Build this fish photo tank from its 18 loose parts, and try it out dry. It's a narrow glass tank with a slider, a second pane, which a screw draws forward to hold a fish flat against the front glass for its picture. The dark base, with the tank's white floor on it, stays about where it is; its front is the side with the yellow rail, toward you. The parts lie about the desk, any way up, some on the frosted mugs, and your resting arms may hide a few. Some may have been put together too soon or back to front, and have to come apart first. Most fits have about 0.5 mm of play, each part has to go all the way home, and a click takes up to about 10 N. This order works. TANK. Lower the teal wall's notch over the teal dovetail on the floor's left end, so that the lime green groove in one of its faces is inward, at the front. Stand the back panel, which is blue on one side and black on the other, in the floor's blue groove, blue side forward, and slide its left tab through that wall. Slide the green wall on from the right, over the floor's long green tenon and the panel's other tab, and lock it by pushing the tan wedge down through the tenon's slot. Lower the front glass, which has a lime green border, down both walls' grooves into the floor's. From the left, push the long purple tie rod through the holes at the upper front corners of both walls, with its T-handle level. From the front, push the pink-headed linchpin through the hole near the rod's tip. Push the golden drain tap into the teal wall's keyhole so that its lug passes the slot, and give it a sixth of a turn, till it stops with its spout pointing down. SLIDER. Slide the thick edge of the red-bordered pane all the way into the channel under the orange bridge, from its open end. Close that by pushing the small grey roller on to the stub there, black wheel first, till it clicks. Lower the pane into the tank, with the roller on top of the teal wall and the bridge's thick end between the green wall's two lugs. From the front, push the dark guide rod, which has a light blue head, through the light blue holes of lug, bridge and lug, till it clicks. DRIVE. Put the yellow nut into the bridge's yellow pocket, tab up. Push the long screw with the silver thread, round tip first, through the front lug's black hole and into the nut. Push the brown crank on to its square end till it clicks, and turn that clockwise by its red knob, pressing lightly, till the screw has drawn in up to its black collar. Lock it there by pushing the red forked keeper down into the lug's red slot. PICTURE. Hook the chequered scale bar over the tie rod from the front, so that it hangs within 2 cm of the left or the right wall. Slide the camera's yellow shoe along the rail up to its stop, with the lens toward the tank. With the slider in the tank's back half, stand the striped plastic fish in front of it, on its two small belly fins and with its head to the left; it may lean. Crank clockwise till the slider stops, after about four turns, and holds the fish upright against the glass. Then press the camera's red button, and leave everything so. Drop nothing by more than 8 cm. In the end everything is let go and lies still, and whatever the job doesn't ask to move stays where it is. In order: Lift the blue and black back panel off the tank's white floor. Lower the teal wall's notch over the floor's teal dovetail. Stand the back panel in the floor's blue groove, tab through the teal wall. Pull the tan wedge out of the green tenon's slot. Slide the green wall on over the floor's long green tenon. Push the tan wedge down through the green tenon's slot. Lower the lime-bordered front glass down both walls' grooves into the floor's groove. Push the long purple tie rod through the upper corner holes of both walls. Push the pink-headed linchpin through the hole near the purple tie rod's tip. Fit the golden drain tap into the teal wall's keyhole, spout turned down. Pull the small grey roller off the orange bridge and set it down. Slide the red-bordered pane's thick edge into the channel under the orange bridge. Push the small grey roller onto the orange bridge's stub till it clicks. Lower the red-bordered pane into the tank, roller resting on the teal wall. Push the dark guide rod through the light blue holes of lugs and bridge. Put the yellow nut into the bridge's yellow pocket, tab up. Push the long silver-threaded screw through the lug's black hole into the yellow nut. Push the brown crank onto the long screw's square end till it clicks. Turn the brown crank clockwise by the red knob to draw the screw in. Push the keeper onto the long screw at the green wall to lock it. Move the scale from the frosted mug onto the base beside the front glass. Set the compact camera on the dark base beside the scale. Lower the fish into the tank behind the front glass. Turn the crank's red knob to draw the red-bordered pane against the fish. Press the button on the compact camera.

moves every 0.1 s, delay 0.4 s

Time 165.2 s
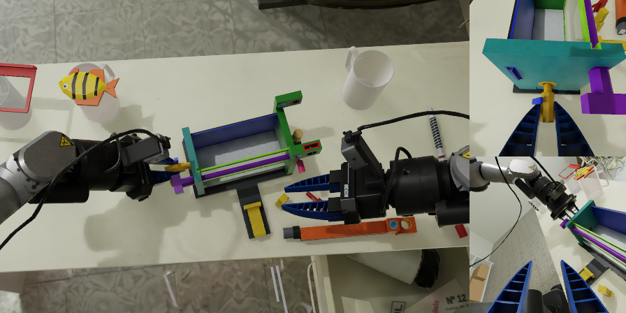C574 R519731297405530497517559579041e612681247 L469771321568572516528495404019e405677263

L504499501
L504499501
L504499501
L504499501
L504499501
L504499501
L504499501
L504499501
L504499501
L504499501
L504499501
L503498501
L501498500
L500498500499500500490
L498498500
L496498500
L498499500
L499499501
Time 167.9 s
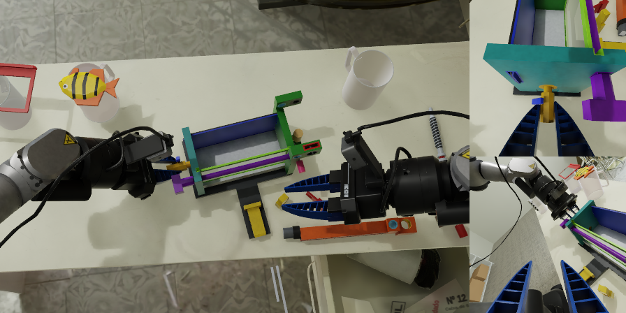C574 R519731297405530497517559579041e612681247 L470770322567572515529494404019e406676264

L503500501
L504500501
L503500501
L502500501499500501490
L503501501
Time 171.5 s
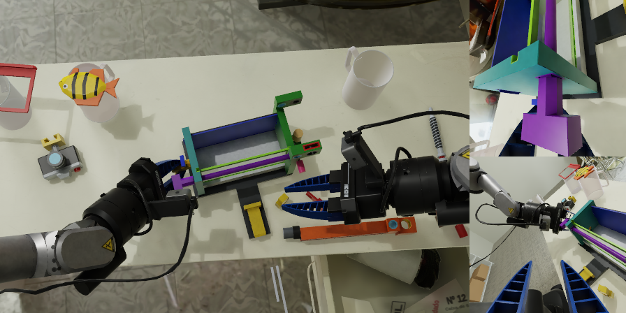C574 R519731297405530497517559579041e612681247 L472771323551556565522564427018e401678258

L502500500509500503490
L502499500509500502490
L502500499509501502490
L502500499509501502490
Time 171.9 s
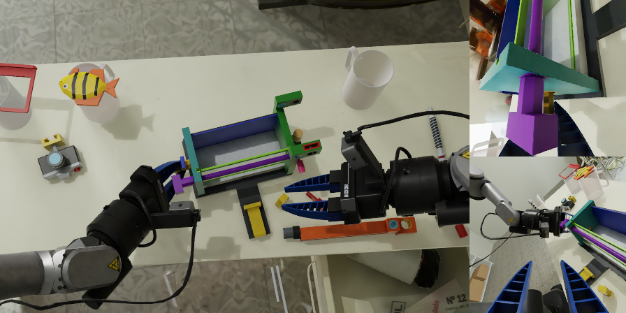C574 R519731297405530497517559579041e612681247 L472771323549548573520575437018e402684254

L502500499505500501490
hold
hold
hold
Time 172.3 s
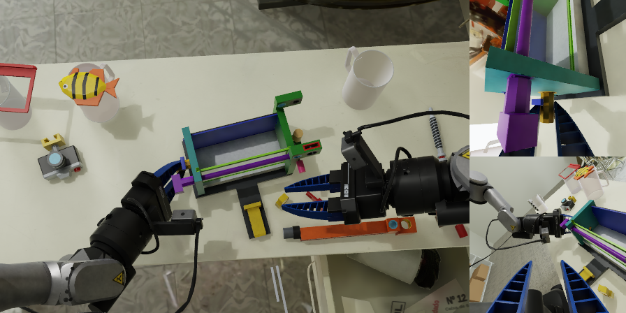C574 R519731297405530497517559579041e612681247 L472770323548540578517583446018e403689253

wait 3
L501500500500500500524
L501500500500500500524
L500500500500500500516
L498498501
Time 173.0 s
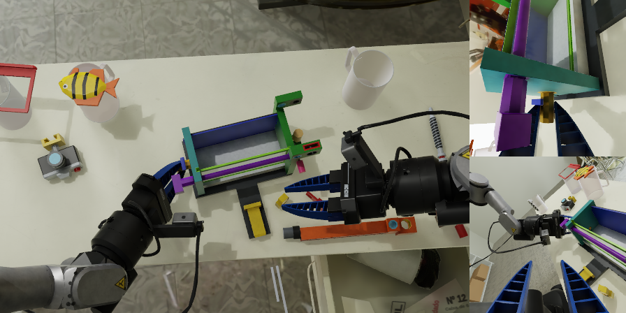C574 R519731297405530497517559579041e612681247 L472770323548537580516585450018e404690252

L498498502
L498498501
L498499501
R506504499502498497509 L494495493
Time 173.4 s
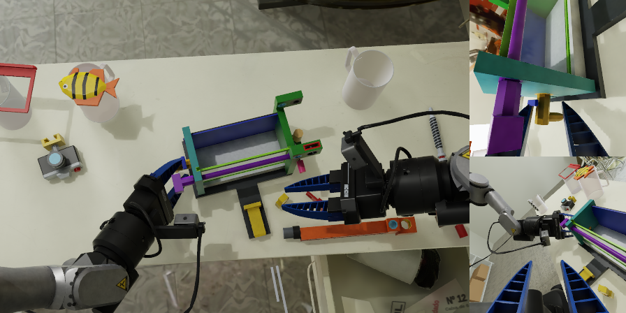C574 R519731297405530497517559579041e612681247 L472771322548538579516585450040e404691252

R512508499503496493509 L490492485
R520513500506493487505 L486493480
R526517499508491483500 L483497477
R534521499509489478500 L488500486
R538525499510487475500 L493503494
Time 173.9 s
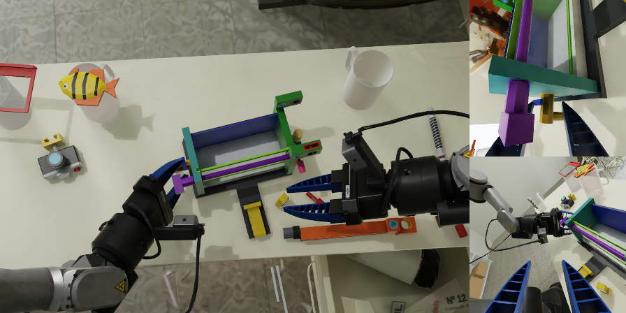C574 R521732297406533496517558580047e613680247 L472768321548536580517586451040e403690251

R540525500511486474500 L496503497
R541526499511486474500 L495504498e497501494
R542526499511485474500e499487506 L495504498e497501494
R541526499511485474500e498492505 L494504498
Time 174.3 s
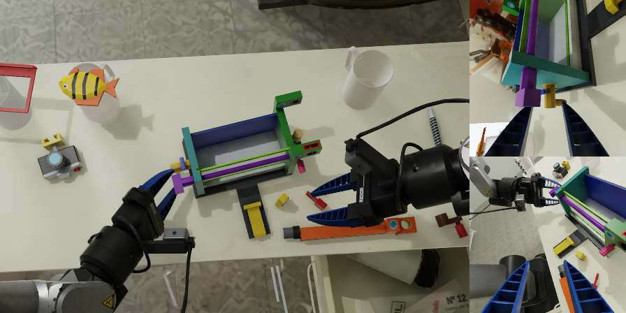C574 R533742296420559489520543588049e614672250 L469766316549536580517586451041e399687248

R538524499510485476500 L496502499
R538524498509485477500 L498502499
R533521498508488480500
R527519497507489483500
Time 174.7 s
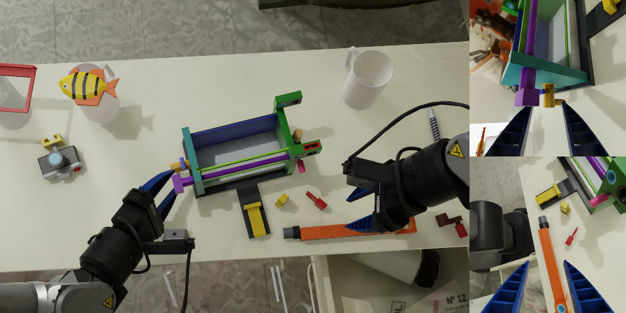C574 R550752295449585486515525596049e615665254 L469766315549536580517585451041e399687247

R521515498505491486500
R517513497504493489500
R511509499503495493500
R506506497501497495500
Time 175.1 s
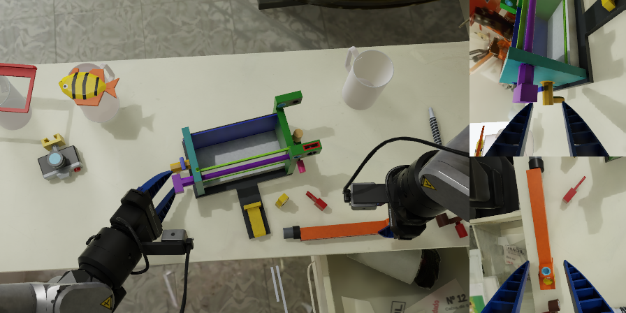C574 R568764295487599493500507600049e614663256 L468767315548537580516585450041e398687247

R502503499501498498500
hold
hold
hold
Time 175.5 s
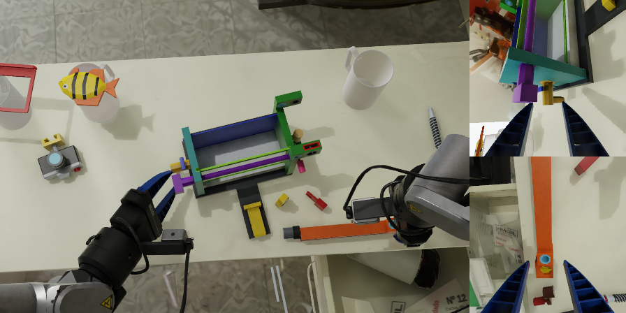C574 R576768294502600497492503600049e613664257 L468767315548537580516585450041e398687247

hold
R500507499
R501514498499500500500
R501519497
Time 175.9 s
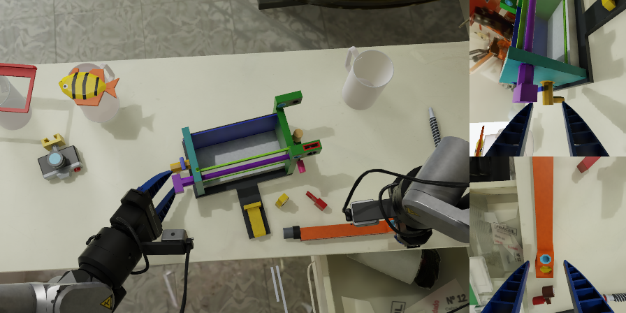C574 R576769294503600498491502600049e612664257 L468767315548537580516585450041e398687247

R501520498
R500516498
R500512498
R499507499
R500504499
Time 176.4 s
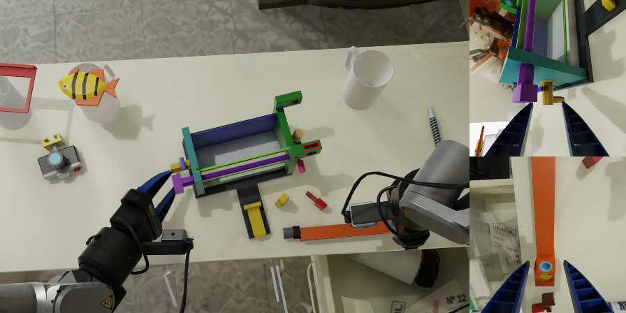C574 R576774294503600498491503600049e611667257 L468767315548537580516585450041e398687247

R500502500500500500462
R500501500500500500462
R499501500500500500476
R499501500500500500481
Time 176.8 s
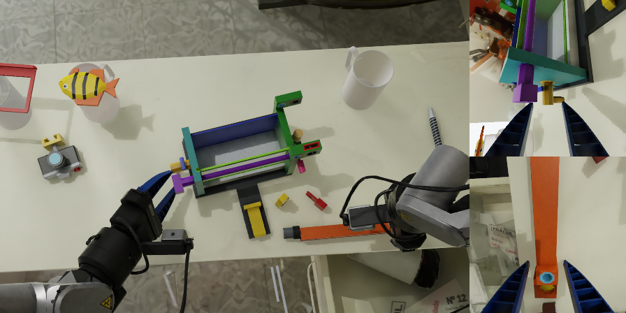C574 R576778294503600497491503600049e610669257 L468767315548537580516585450041e398687247

R499501499500500500481
R499501499500500500481
R499493499
R499486499
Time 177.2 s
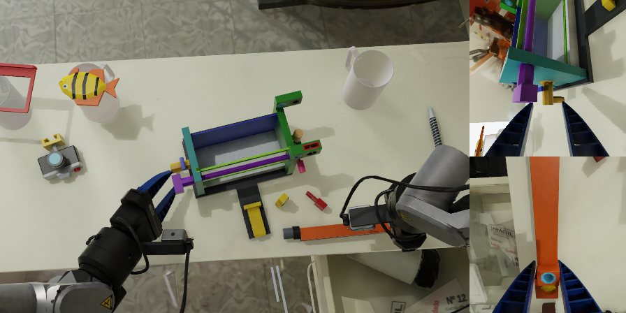C574 R576778294504600497491503600031e610669257 L468767315548537580516585450041e398687247

R500481502
R499479504
R500487503
R500495503
R500498502
R499498502
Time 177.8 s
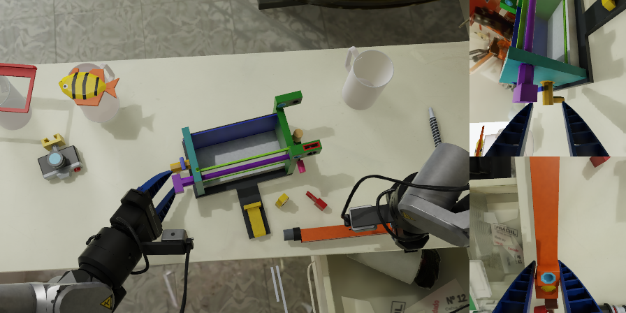C574 R576773293504600497490504599031e611667257 L468767315548537580516585450041e398687247

R499498502
R500498502
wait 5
R497495506502500503490 L498491498499502499500
R495490512505499505490 L496483496498504498500
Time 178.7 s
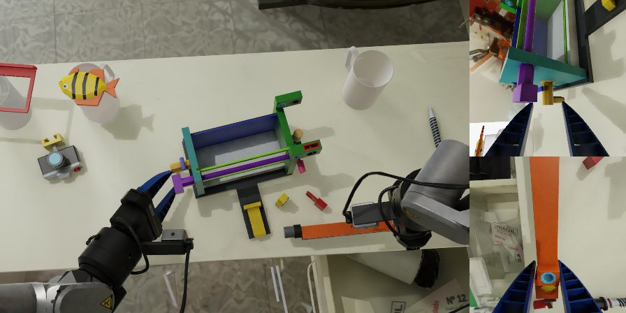C574 R576771294504600497491503600031e612665256 L468767315548537580516585450041e398686247

R492481522509498509490 L492469493496507497500
R489475527511497512490 L492460489495509495500
R488469535515497515490 L507453492495513493500
R487466537517497516490 L524451492493517491500
R490469533516498514490 L542457498494517491500e497479504
R490473528514498512490 L551467502495516492500e505495512
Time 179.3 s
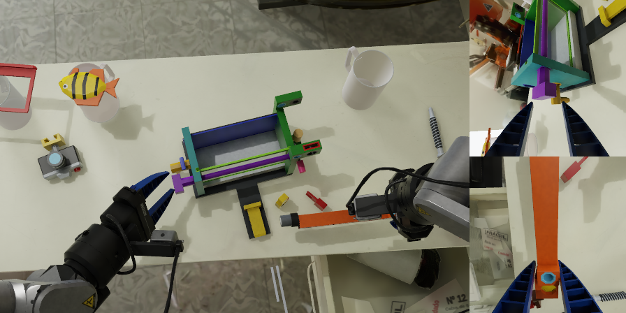C574 R573765301493600507489492599031e615662254 L466758312556539573516582445041e393678246

R492479521511498509490 L558470502495515490500
R494483518510499507490 L559471501496515491500
R496489511506499505490e504503493 L552476500496513493500
R497494506504499503490 L546480499497511495500
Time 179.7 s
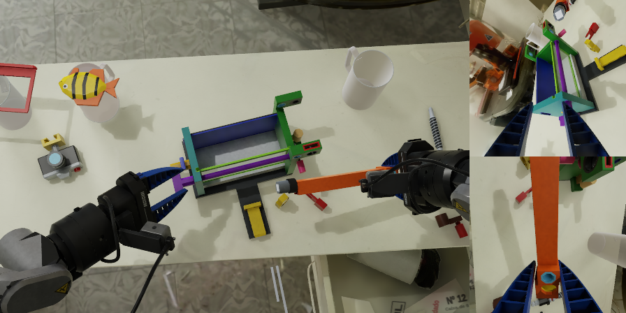C574 R568752316472591529488466593031e621656247 L478741309575538554511573433041e390664247

R499498504 L537485499497509496500
L531488498498507497500
L521492499499505499500e509501510
L515495498498503499500
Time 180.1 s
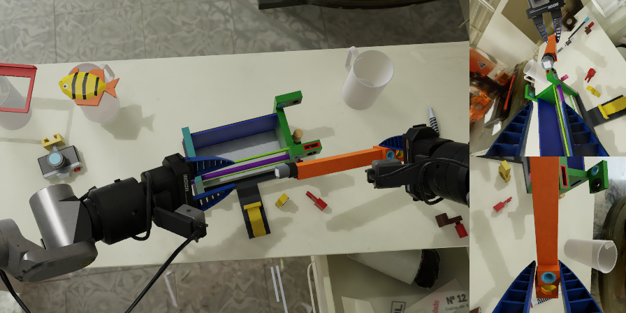C574 R566745322464584540490454588031e622655243 L499730308588532536506567426041e396663257

L508497500
L504499498
L502499499
L503499499
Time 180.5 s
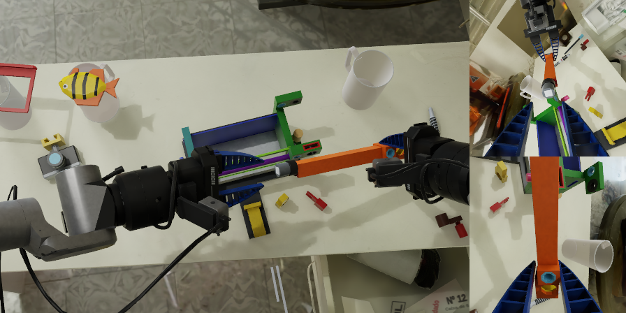C574 R566745323463584541490453588031e623655243 L510725308591530527502565424041e401662263

L502500498
L502500498
L502500499
L502500499
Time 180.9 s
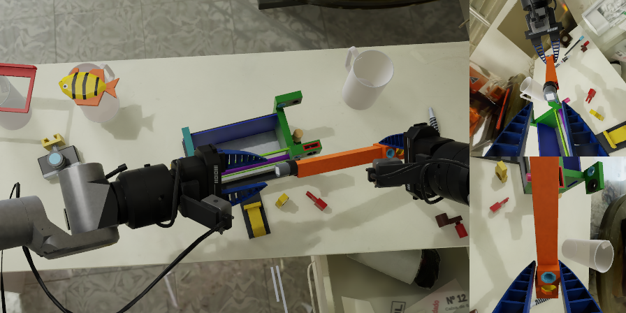C574 R565745323463583541490453588031e623655243 L511725308592530527502564423041e401663264

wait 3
L503502500495499498500
L506504501490497495500
L507505502489497495500
L506505502488497495500
L511505504493498497500
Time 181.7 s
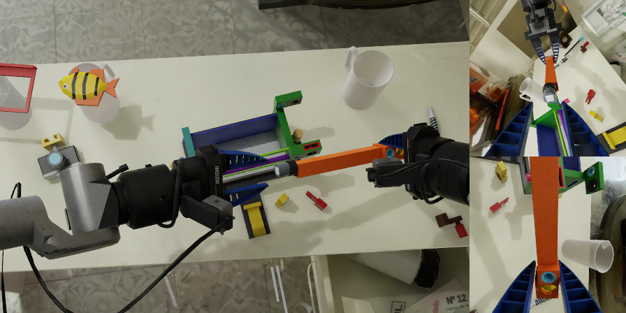C574 R565745323463583541490453588031e623655243 L511725308592529526502563422041e402663264

L516506506
L515504505
L510503504e504511501
L505502502e501508499
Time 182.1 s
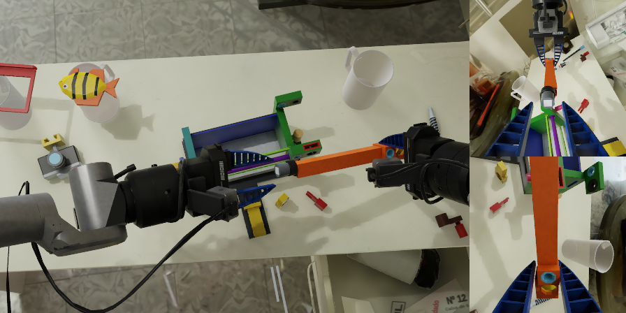C574 R565745323463583541490453588031e623655243 L514727308593528526510549413041e405665266

L502500502
L501500501501500500467
L500500501501500500467
L500500501500500500481
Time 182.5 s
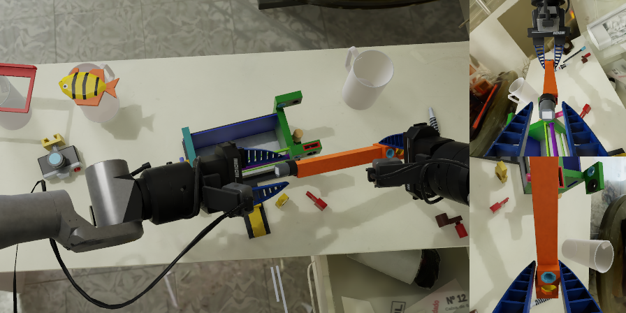C574 R565745323463583541490453588031e623655243 L520728310593527526510548413041e408668268

L500500501500500500488
L499500501501500500488
L499500501501500500488
L495499499
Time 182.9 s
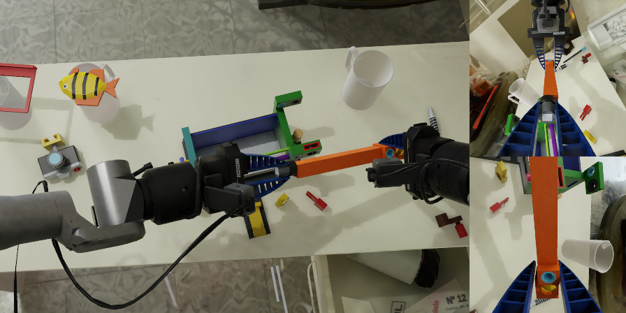C574 R565745323463583541490453588031e623655243 L520729310593527526510548413021e408669268

L490497497
L486496497
R503500501 L485496497
R507501501 L484497497
